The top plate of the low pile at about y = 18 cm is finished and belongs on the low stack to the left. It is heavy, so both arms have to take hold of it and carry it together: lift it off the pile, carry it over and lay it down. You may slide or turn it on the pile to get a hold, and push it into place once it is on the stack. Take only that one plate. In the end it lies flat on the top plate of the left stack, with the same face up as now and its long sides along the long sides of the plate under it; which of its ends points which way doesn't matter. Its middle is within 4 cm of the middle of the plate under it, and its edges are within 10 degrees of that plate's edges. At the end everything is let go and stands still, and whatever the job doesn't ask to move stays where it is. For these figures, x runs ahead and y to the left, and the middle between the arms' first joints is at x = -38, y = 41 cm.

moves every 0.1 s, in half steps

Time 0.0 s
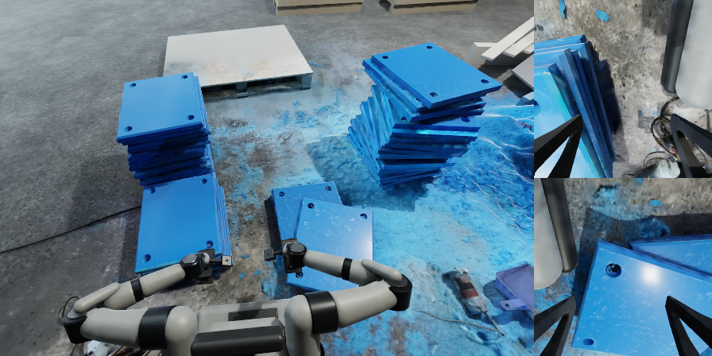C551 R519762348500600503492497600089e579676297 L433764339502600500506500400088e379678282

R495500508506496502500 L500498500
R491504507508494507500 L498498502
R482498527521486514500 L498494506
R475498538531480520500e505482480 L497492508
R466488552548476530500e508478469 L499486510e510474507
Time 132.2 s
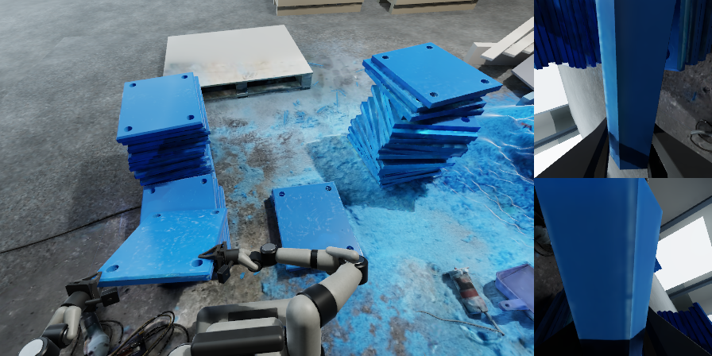C551 R434718334400505493492416554031e562696317 L354711320496556582502583444030e403660212

R501488490 L537430400501496492490e589540410
R503490492 L535436404499496492490e584538416
R496504500 L524456442504498496490e554528450
R502504502 L531456440e556528448
R498508506 L517466459508500499490e537522467
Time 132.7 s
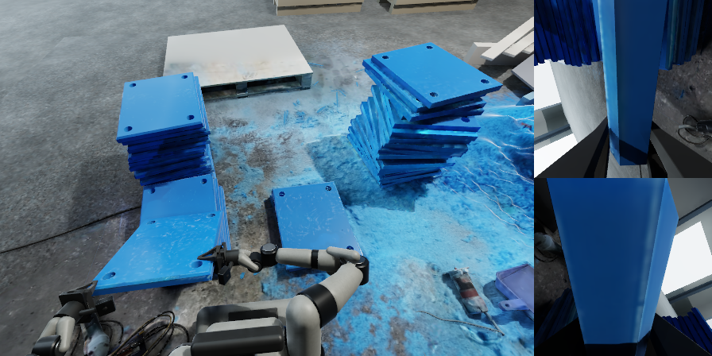C551 R434715332400503490493416554031e563695317 L356708311495559580506580441030e409662206

R499510510 L518466467506502498490
R501512512 L526466472506504498490e530520470
R501510514 L528464476508506499490e528520472
R503510514 L526466474506504498490e528522472
R501512514 L517470481508504499490
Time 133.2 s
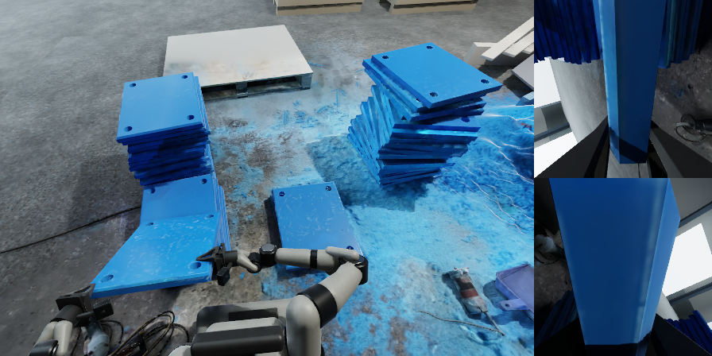C551 R433715331401502489492416554031e562695317 L356707309494559580507581441030e411662205

R505512518 L527468486508506499490e522518480
R507512519 L531466486508506499490e522518478
R505510516 L529468482506506498490e524518476
R503510514 L519472487506506498490
R503510514 L527468492506508498490e515514483
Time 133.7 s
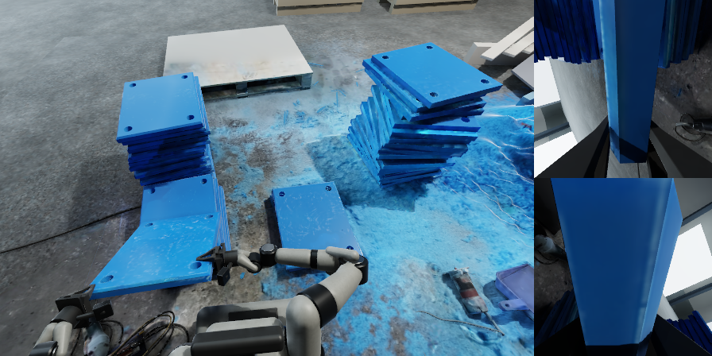C551 R433715331401502489492416554031e562695317 L356707309494559580508581441030e412663204

R503510514 L519474491506506500490
R503510514 L525470492506508500490e515516485
R503510514 L516474495506506500490
R499512516 L510480503506504500490
R499514516500504496490 L510484503506504500490
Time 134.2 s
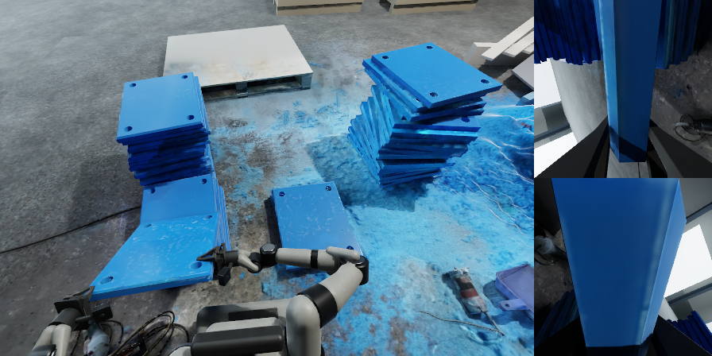C551 R434714330401501489493416554031e563695317 L357706307495559581507581441030e413664203

R499514516500504496490 L510484503506504500490
R499514516500504496490 L509480517506504500490
R499514516500504496490 L506478529506504500490
R499514516500504496490 L506480525506504500490
R503516514500504496490 L513486517506504500490
R503516512500504496490 L515490513506504498490
R503516512500504496490 L515490513504504498490
R503516512500504496490 L515490513504504498490
R503516512500504496490 L515490513506504498490
R503516512500504496490 L515490513506504498490
R503516512500504496490 L515490513504504498490
R503516512500504496490 L515490513504504498490
R503516512500504496490 L515490513506504498490
R503516512500504496490 L515490513506504498490
R503516510500504496490 L515490513504504498490
R503516512500504496490 L515490513504504498490
R503516512500504496490 L515490513506504498490
R503516512500504496490 L515490513506504498490
R502514522500504496490 L516488527506504498490
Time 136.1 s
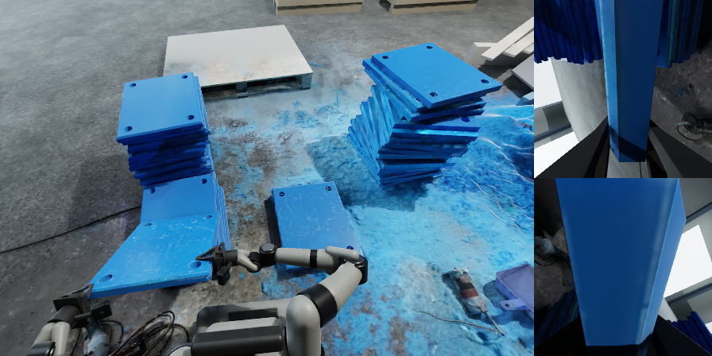C551 R433714331401501489493416554031e562696318 L356705309494559581507581442030e412664203

R502512532500504496490 L515486543504504498490
R504514528500504496490 L517488539504506498490
R500500500500500500490 L500500500500500500490
L500500500
L502492506
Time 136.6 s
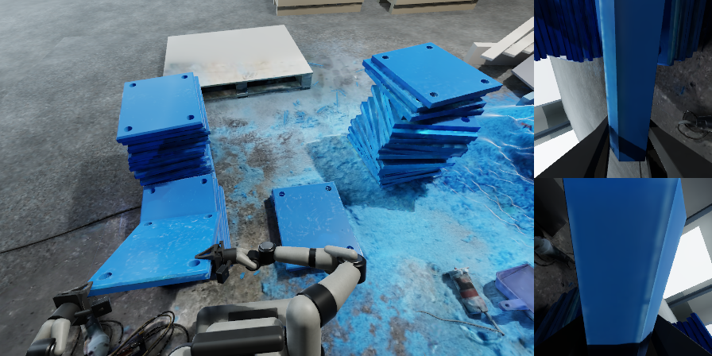C551 R432714332401501488493416554032e561696318 L355705310493559580507581441030e411663204

R502504502 L501484512
L501476516
L501470520
R502506498 L500468522
R500508496 L498464524
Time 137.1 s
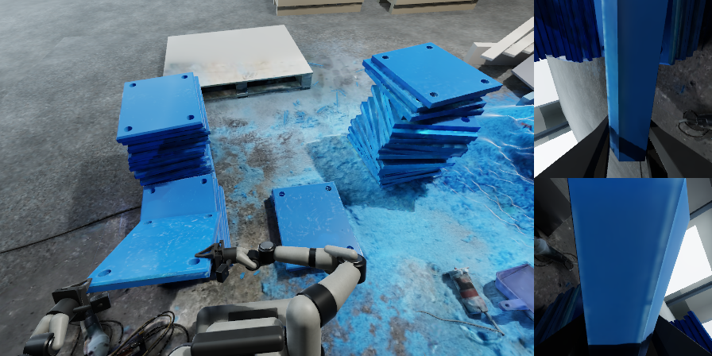C551 R432712333401499490495416554032e561696318 L355702312493561579507579439030e410662205

R500510494 L498462524
R501510492 L498460526506500498490
R503514490500496496490 L498458526508500499490
R503514488500494494490 L500456528508500499490
R501516488500496494490 L500454528508500499490
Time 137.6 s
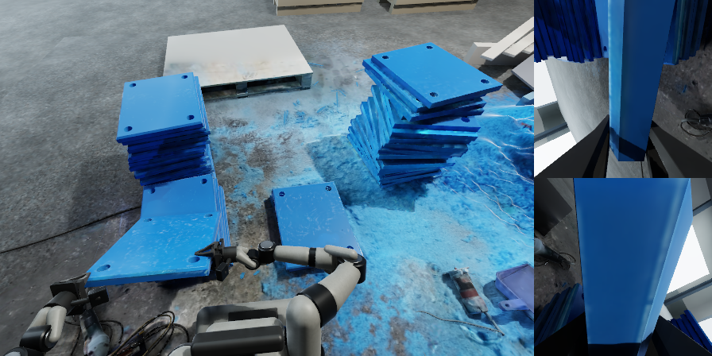C551 R432711334400497491497416554033e561696318 L355698315493563578507578438031e408661207

R501518488500494494490 L500452530510500499490
R501520486500494494490 L502458524510500499490
R501522484501494492490 L503464520510500499490
R501522484501494492490 L501468516510500499490
R501522484501494492490 L501468516510500501490
R501524484501494492490 L503468516510500501490
R503518486499492490490 L501468516510500501490
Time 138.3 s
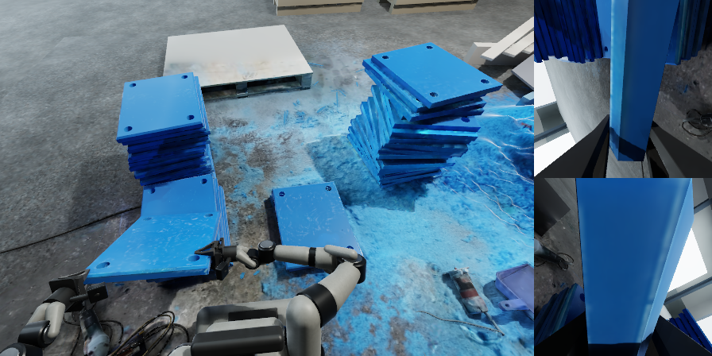C551 R432710335400497491498416554033e561696319 L354697317493563577507578437031e407660208

R503512488497490488490 L499468514510500501490
R503506492495488486490 L499468514512500501490
R503502492493486485490 L501468514510500501490
R505500492491488487490 L501470514510500501490
R505498492491488489490 L501470514510500501490
